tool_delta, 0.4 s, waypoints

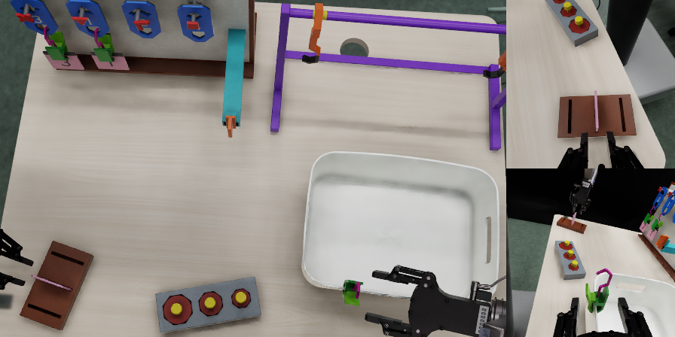R 168 847 72, -94 25 24, 17 -27 95, 49. L -338 911 116, 67 71 -23, -33 1 -94, 22. Camera 975, 0 96 28, 100 0 0

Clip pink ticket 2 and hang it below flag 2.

R502499530499502500501 L502501531500501500500
